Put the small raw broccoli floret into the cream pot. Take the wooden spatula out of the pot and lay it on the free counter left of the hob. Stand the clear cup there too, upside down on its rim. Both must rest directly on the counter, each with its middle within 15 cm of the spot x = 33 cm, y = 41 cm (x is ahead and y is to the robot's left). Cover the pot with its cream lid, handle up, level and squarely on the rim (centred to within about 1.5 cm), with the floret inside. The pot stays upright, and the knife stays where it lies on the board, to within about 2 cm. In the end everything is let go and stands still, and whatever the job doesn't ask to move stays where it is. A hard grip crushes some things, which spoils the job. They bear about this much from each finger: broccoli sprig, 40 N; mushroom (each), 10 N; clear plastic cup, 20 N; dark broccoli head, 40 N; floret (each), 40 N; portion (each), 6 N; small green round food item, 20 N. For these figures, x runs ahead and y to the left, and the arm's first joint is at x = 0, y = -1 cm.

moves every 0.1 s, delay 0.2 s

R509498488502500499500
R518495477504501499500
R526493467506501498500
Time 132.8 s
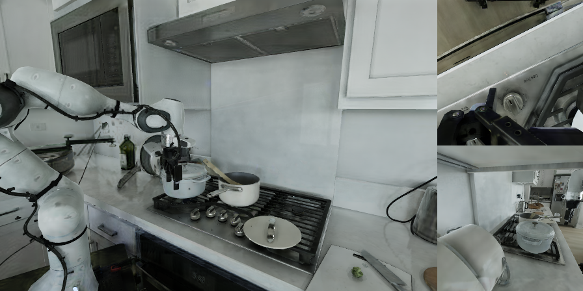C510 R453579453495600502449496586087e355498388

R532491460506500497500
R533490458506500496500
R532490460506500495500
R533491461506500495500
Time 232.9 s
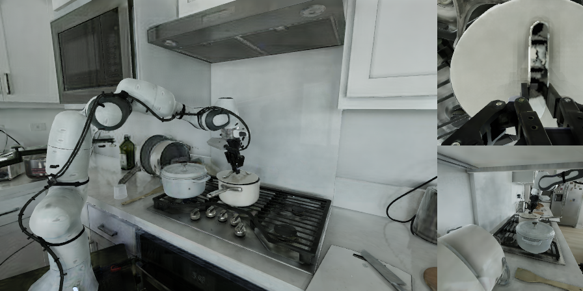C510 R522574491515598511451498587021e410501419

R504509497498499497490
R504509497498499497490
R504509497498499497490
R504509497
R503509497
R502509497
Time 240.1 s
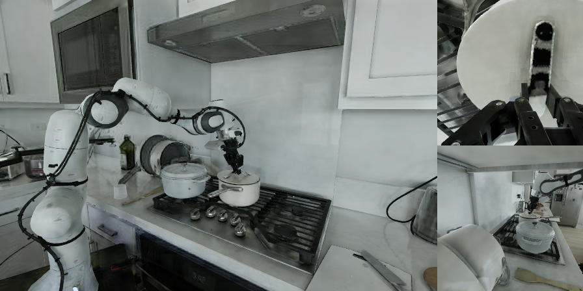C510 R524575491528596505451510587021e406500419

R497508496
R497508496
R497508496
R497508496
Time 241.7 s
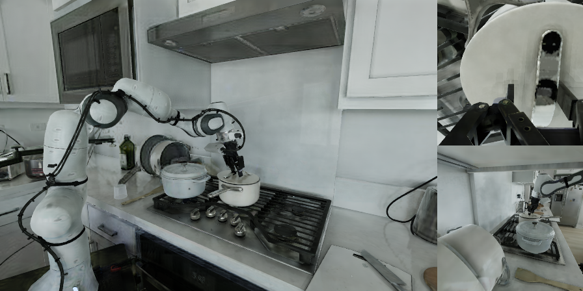C510 R523577489527596504452510587050e406500419

R498498504
R498498503
R499498502
R500498500
R500476499
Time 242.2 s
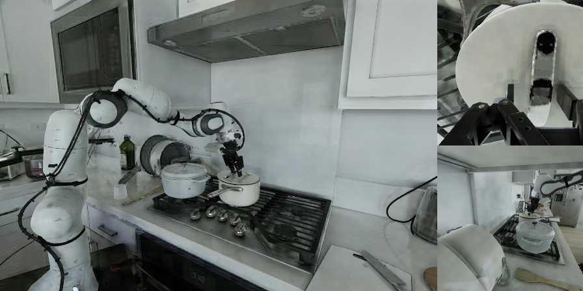C510 R523577490527596505452509587050e406500419

R499453498
R489436492
R479427486
R465432479
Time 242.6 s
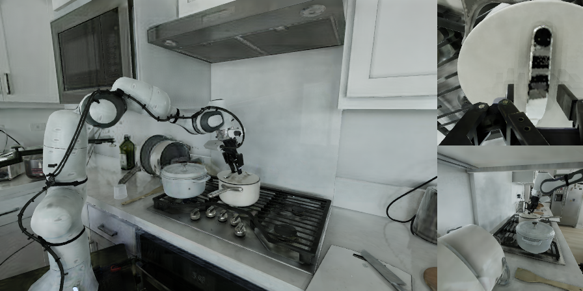C510 R522570490527596505452509587050e403499418

R456439474
R466460478
R478480484
R489496490
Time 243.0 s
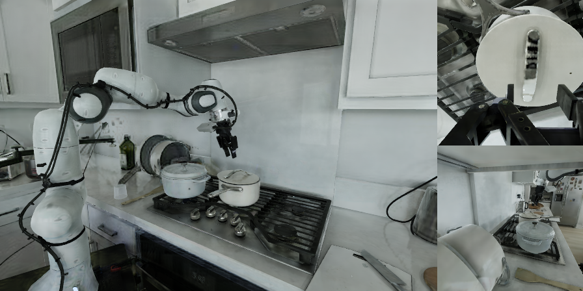C510 R512550485527596506452508587050e396496415

R497504493
R500504495
R501501496
R502497496
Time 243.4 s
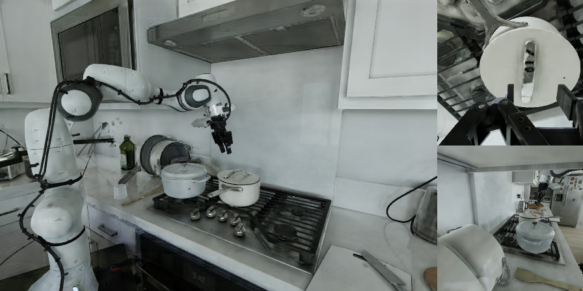C510 R509550483526596505452509587050e391495413

R502497497
R501497498
R500497500
R500497500
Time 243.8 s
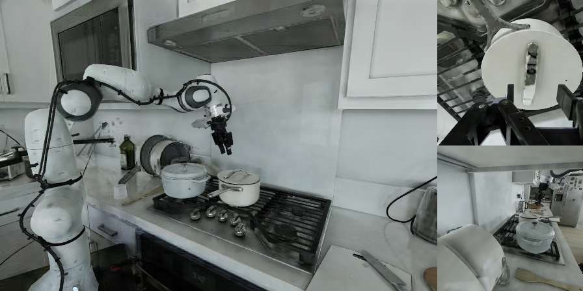C510 R510550482526596505451509587050e391495413

R500498501
hold
hold
hold
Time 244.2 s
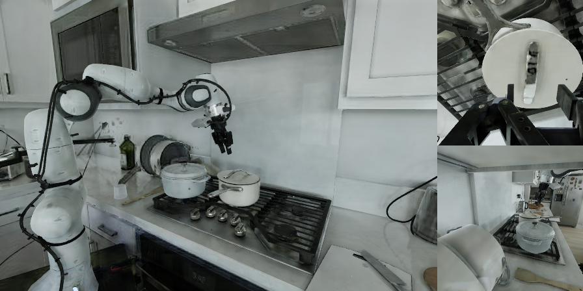C510 R510549482527596505451509587050e391495413

hold
R509511506501500501500
R518522512502501503500
R525530517503501504500
R534536522504501505500
R539537525504502505500
R540536525504502505500
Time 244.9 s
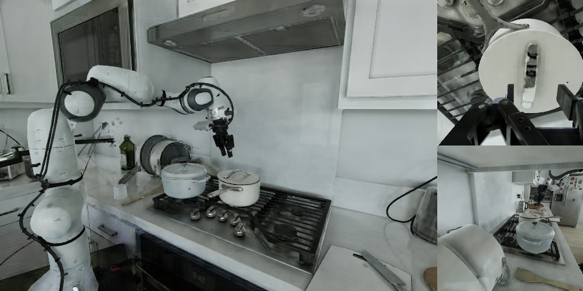C510 R512556484523597506451506587050e396496415

R534537522504502504500
R528537519504501503500
R520529514503501501500
R514522510
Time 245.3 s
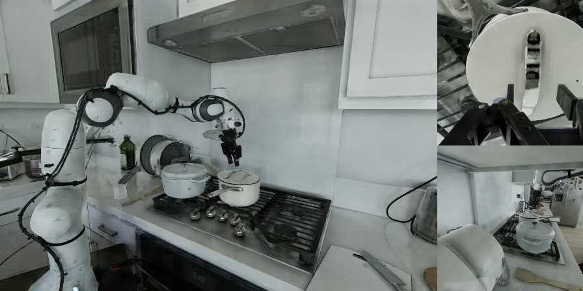C510 R520567489518598508452502588050e405499418

R510517507
R507514506
R506514505
R504513504
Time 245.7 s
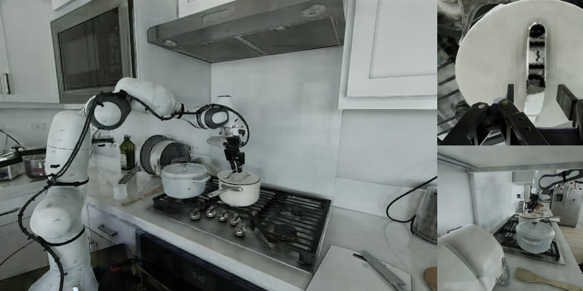C510 R523573491518598509452501588050e409501420

R504512503
R503509502501501499460
R503507502501501499460
R503505502501501499460
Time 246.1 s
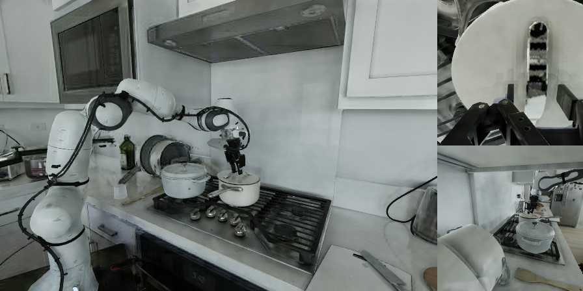C510 R523575491517598509452500588048e410501420

R503505502501501499462
R503505502501501499471
R502505502501501500479
R502505502501501500479
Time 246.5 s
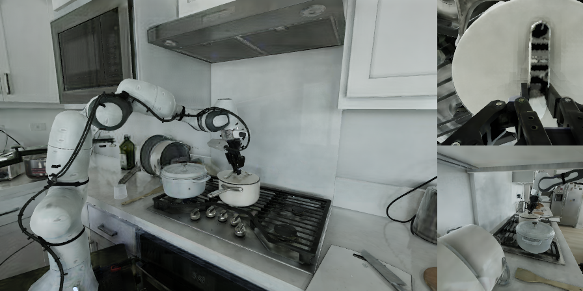C510 R523575491518598509452500588021e410501420

R502505502501501500479
R502505502
R502505502
R501505502
R501505502
R502498502
R503492502
R506488502
R508485502
R508485502
R508485502
R507485501
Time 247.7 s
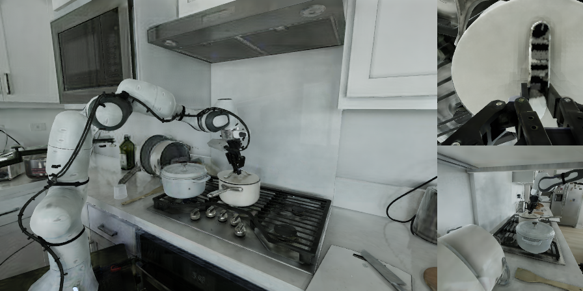C510 R524575491518598510452500588021e410502420

R507485501
R506485501
R506485501
R506486501
R504489501
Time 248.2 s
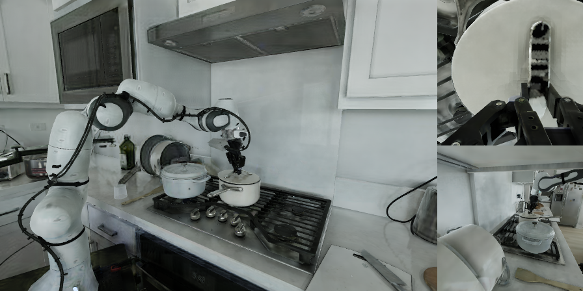C510 R524574491518598510453499588021e410502420

R501494501
R498498502
R498501501
R498502501
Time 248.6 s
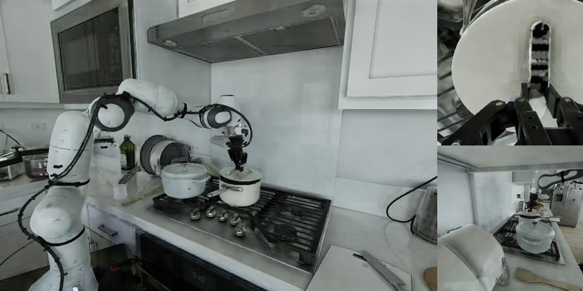C510 R526571491518598510453499588021e411502420

R499501500
hold
hold
hold
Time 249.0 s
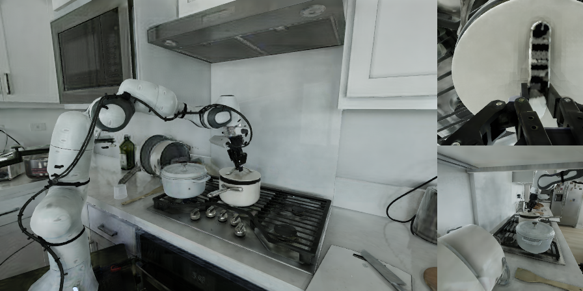C510 R526571492518598510453500588021e411502421

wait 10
R498503498498500497490
R497507497496500494490
R496509498497500494490
R495510500499501496490
R496509500
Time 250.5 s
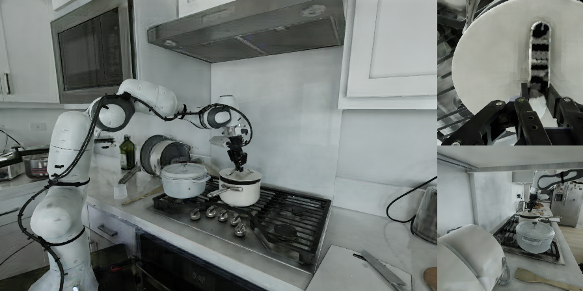C510 R526573491520598507452504588021e411502421

R497507498
R498507498
R498506499
R497506499
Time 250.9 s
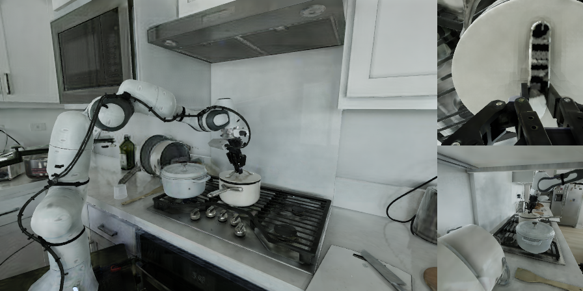C510 R525575491521598506452505588021e411502421

R497505499
R497505499
R497506499
R497505499
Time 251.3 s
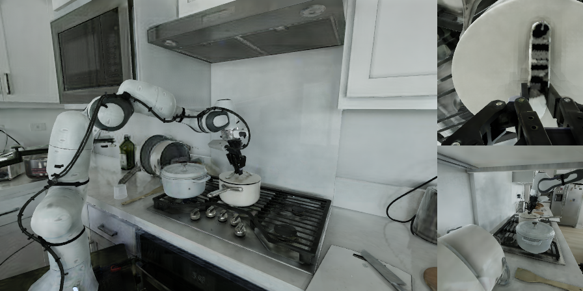C510 R525576491521597506452505588021e410502421

R497505499
R497505499
R497505499
R497505499
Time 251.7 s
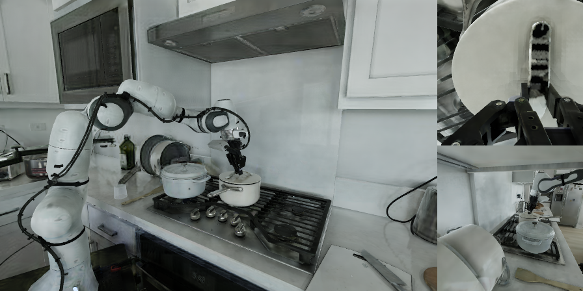C510 R525576491522597507452505588021e410502420

R497504499
R497504500
R497503500
R497503500
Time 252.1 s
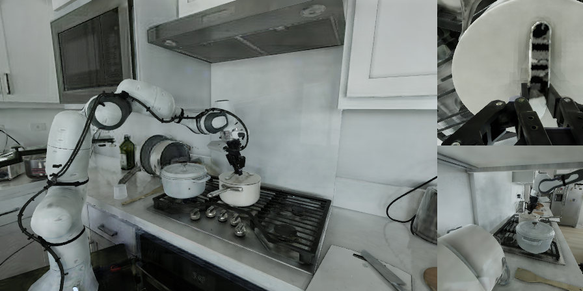C510 R525576491523597507453505588021e409501420

R497503500
R497503500
R498503500
R498503500
R498503500
R498503500499499501529
R498503500499499501529
R498502500499499501529
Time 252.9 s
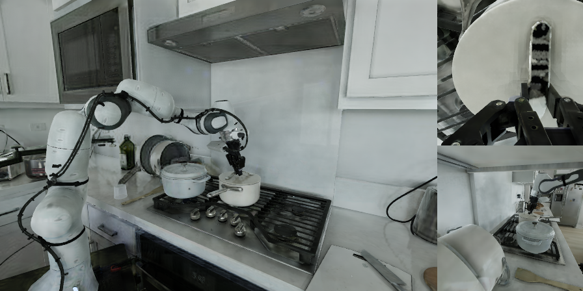C510 R525576491524597507453505588021e409501420

R502498500500500500520
R505494499501500499512
R505494499
R505494499
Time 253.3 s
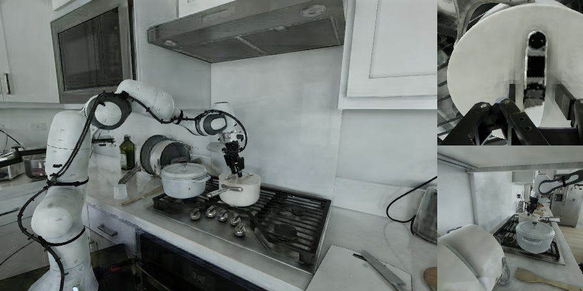C510 R523578491522597506452505588050e408501420

R505495500
R504497500
R503499501
R502500501
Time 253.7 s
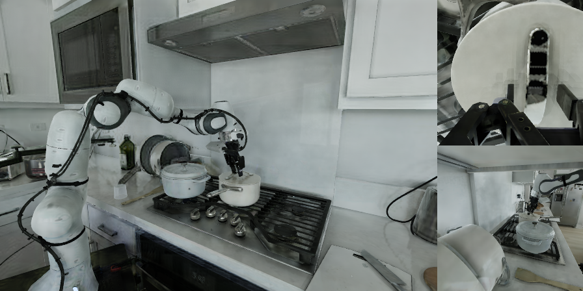C510 R524577490523597507453505588050e408501420

R502501502
R501501502
R500479502
R499457501
R488441495
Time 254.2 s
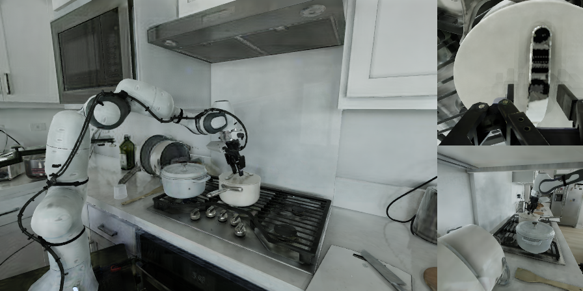C510 R524576490523597507453505588050e408501419

R475434489
R460438482
R450445477
R459465482
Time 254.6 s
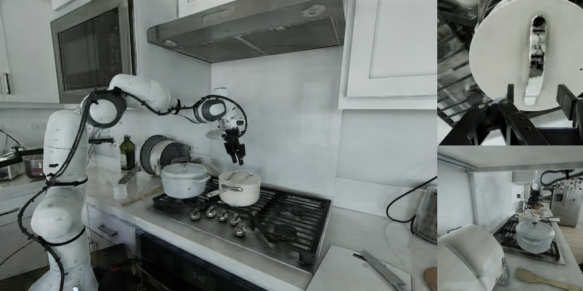C510 R522558488525597507453506588050e404499418

R471485488
R482501493
R489510497
R492510498
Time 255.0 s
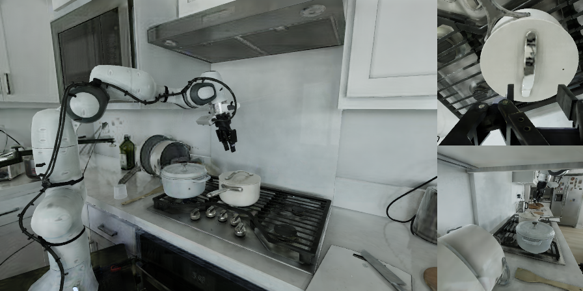C510 R513547484525597507453506588050e396496414

R493507499
R495504499
R496501499
R497499500
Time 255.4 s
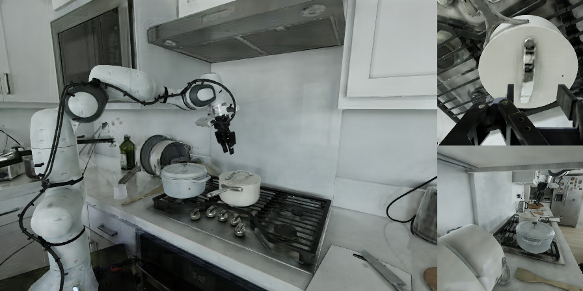C510 R512550483523597507453505588050e395496414

R499498500
hold
hold
R502500501
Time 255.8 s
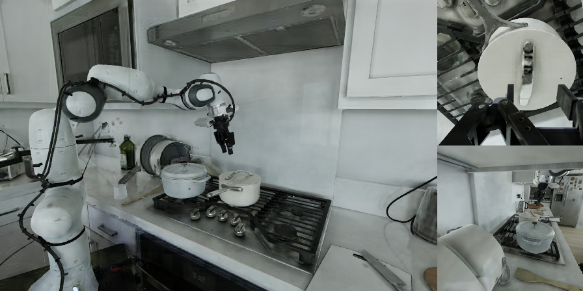C510 R511549483523597507453505588050e394495414

R502501501
R502500501
R502500501
hold
hold
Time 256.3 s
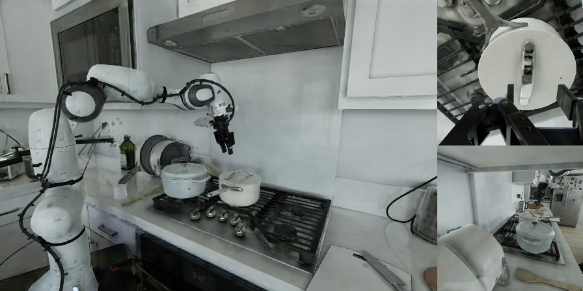C510 R511549483523597507453505588050e394495414

hold
hold
hold
hold
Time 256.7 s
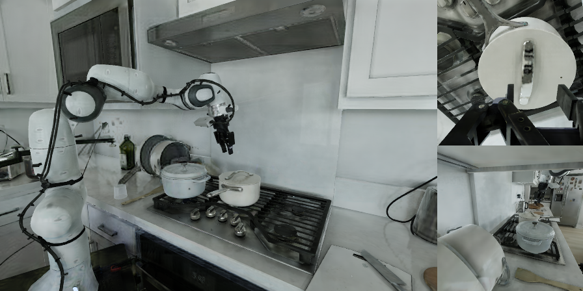C510 R511549483523597507453505588050e394495414

hold
hold
hold
hold
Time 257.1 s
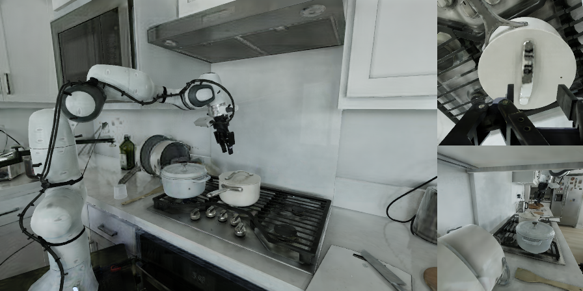C510 R511549483523597507453505588050e394495414

hold
hold
hold
hold
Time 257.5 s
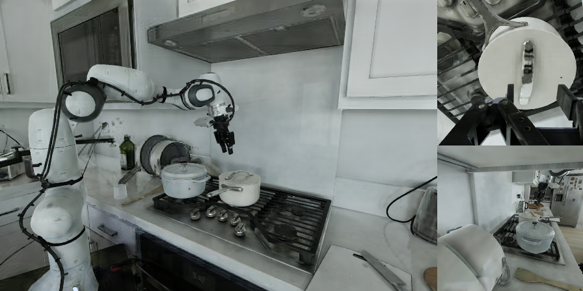C510 R511549483523597507453505588050e394495414

done
